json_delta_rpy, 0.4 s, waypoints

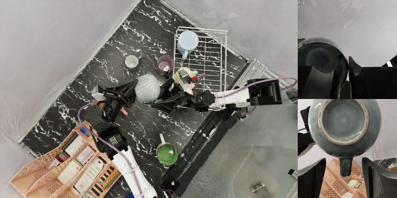R 330 -20 319, 76 40 51, 65 -42 -64, 60. L 411 -16 388, 23 -95 -19, 55 -3 84, 7. Camera 278 68 1057, 9 -10 -99, -78 -62 0

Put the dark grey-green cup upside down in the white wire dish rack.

{"right": {"position": {"x": 10.6, "y": 7.8, "z": 0.9}, "rotation": {"roll": 1.1, "pitch": 0.2, "yaw": 0.6}}, "left": {"position": {"x": -0.1, "y": 0.0, "z": 0.2}, "rotation": {"roll": 0.0, "pitch": -0.1, "yaw": 0.0}, "grip": 0.00}}
